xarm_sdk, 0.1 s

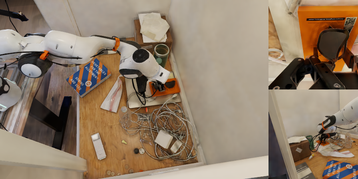R 890 91 56, 41 8 -91, -19 98 0, 49. Camera 731 -393 946, -1 45 -89, 100 2 0
arm.set_servo_cartesian([889.5, 90.7, 56.2, 179.8, 24.7, -169.0])
arm.set_gripper_position(471)

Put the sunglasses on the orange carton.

arm.set_servo_cartesian([889.5, 90.9, 56.2, 179.8, 24.7, -169.0])
arm.set_gripper_position(149)
